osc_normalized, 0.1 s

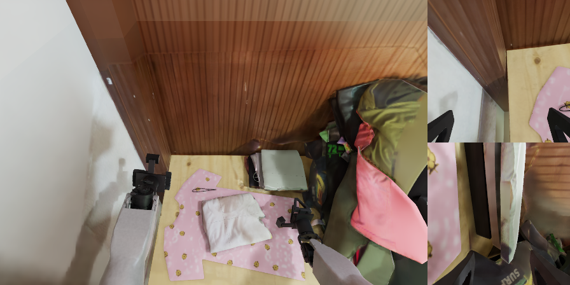R 556 -296 80, 98 2 -20, 20 1 98, 53. L 600 298 254, 80 10 -59, -1 -99 -17, 89. Base. Camera 159 59 971, 64 1 -77, 1 -100 0

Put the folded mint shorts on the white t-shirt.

[0.019, -0.008, -0.002, -0.001, -0.021, -0.031, -0.21, 0.000, 0.000, 0.000, 0.000, 0.000, 0.000, -0.99, 0.000, 0.000, 0.000]
